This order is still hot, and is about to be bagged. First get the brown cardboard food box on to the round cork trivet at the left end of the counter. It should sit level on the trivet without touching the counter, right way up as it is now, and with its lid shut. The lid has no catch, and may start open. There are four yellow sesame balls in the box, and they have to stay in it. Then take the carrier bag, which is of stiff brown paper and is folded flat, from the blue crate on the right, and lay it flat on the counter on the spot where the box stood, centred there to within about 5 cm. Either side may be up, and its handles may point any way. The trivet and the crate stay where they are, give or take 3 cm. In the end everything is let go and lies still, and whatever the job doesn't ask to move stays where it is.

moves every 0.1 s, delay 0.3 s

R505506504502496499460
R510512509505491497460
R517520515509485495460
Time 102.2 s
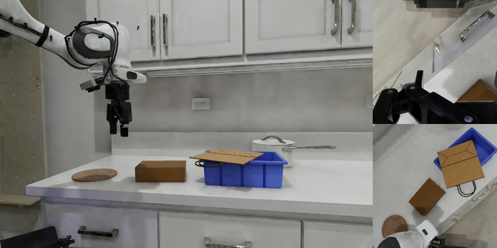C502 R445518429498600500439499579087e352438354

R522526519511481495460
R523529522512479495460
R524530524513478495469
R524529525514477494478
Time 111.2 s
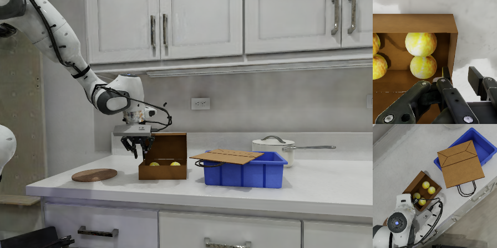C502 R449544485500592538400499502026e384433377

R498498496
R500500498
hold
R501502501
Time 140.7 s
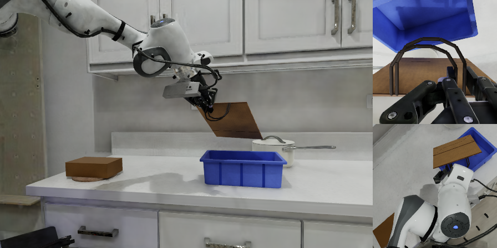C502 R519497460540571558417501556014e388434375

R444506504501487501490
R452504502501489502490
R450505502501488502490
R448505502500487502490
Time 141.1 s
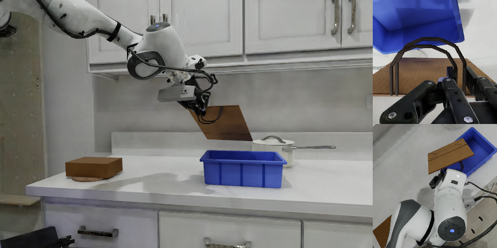C502 R510500463535571561412502548014e385433372

R443507504500486502490
R453505503501489501490
R451505503501489501490
R449507503501488501490
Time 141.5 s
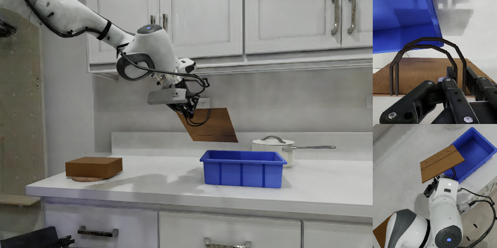C502 R499502464528571564408501539014e380433367

R444509504501487502490
R454506502501489502490
R455510502501491502490
R455514502501492501490
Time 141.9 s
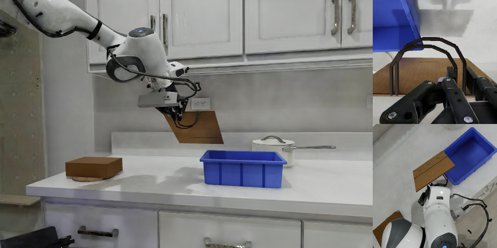C502 R489504466523571566405502531014e377433363

R450520504500492501490
R460515502500494501490
R465520501499497500490
R468524500
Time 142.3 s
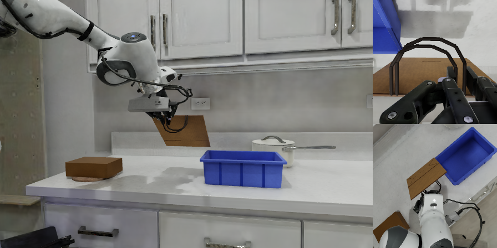C502 R476509467515571568402500521014e374434359

R466531501498500500490
R469539497493500501490
R474542492488500501490
R481539490487500502490
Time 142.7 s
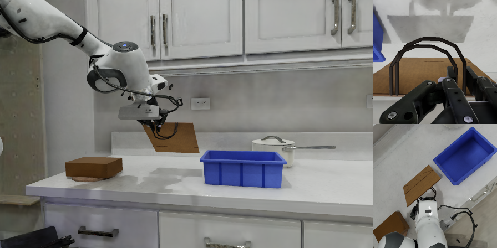C502 R467517468513572568402499519014e372434357

R490542485483501503490
R496546481479502503490
R500539483481502503490
R499541483480502504490
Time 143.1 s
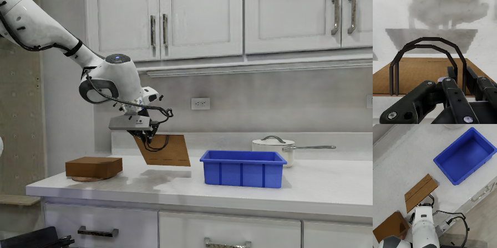C502 R459528467510579560401500516014e371434359

R498544482478502506490
R498537484481502506490
R500539484480502506490
R501541483478502506490
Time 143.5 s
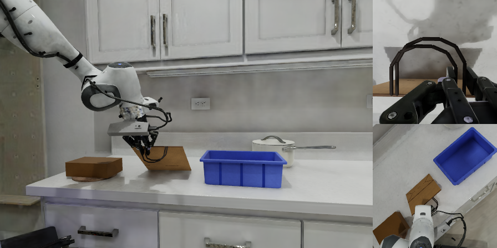C502 R459538464510588547401502517014e373433364

R501535485481502505490
R501538484480502505490
R501541483478503506490
R502534484481503505490
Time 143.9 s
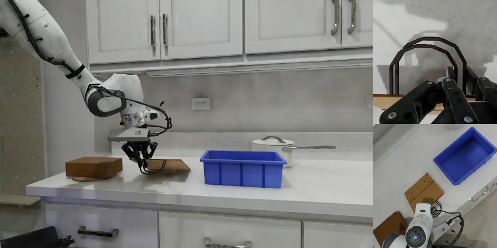C502 R457550459506595531401501517014e376433371

R504527489486503504490
R505519493491503502490
R504511494494502502490
R504505494495502501490
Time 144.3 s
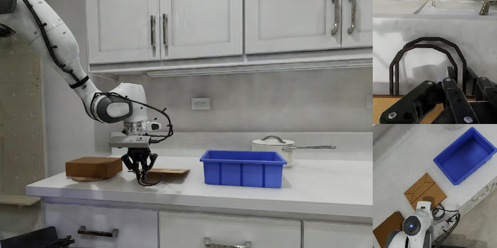C502 R457561456503599513401500516014e382433378

R503504494496502501526
R503503493496502501526
R503503493496502501525
R503503494496502501517
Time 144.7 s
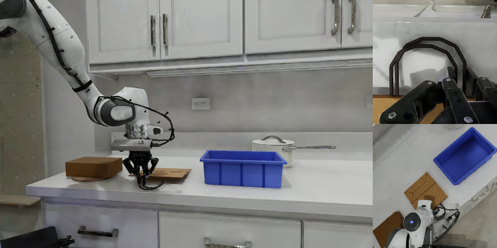C502 R457563456502599512401500517015e385434380

R502502495496502501508
R501501497497502501500
hold
hold
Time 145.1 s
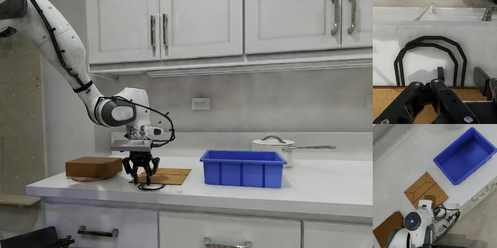C502 R458564454502600509402500518041e385434381

hold
hold
hold
hold
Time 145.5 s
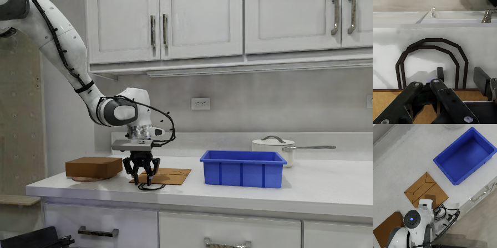C502 R458564454501600508402500519041e386434381

R499481499
R499463499
R498441494501500499540
R497424487501500499540
R494416480501500498540
R492414475501499498535
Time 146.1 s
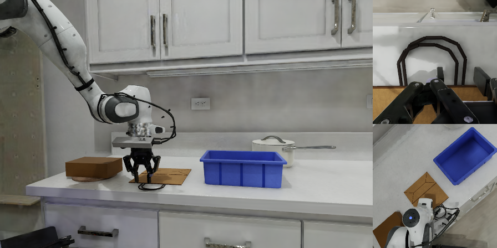C502 R458560455500600507402499519042e384434380

R492439480502499499527
R493465487502499499518
R495488493502499500510
R497500497
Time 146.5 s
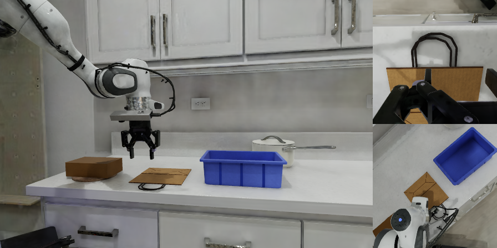C502 R458537451501600506402500520073e374433371

R498504498
R498504498
R498503499
R498502500
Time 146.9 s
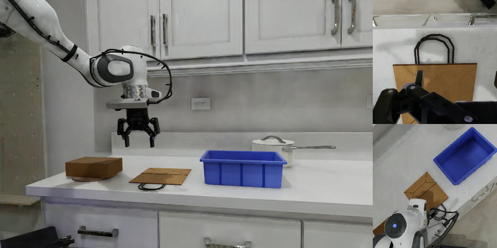C502 R457531449502600507402501520087e369433367

R498500502
R498499503
R498499504
R498499504
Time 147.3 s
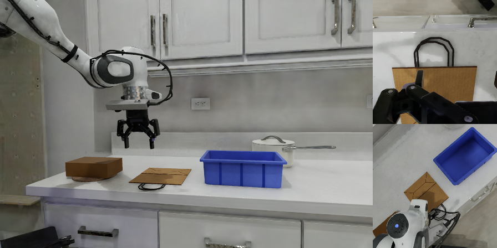C502 R457532447501600507402500520087e369433367

R499499503
R500499502
hold
hold
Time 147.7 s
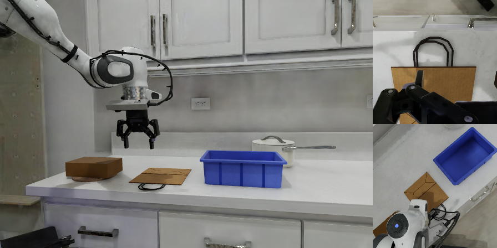C502 R457532448501600507402500519087e369433367

hold
hold
hold
hold
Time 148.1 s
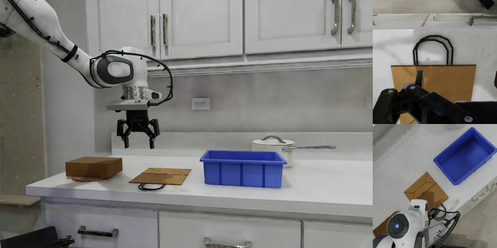C502 R457532448501600508402500519087e369433366

hold
hold
hold
hold
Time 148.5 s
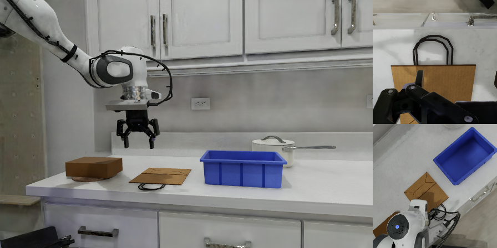C502 R457532448501600508402500519087e369433366

hold
hold
hold
hold
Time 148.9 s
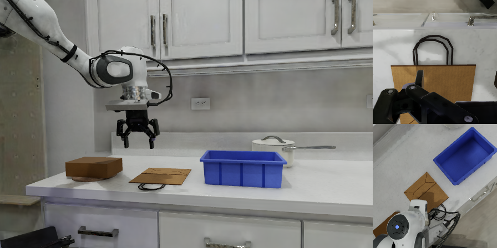C502 R457532448501600508402500519087e369433366

hold
hold
hold
hold
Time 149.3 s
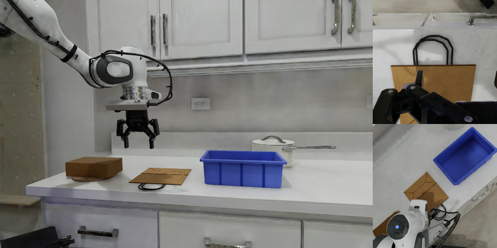C502 R457532448501600508402500519087e369433366

done
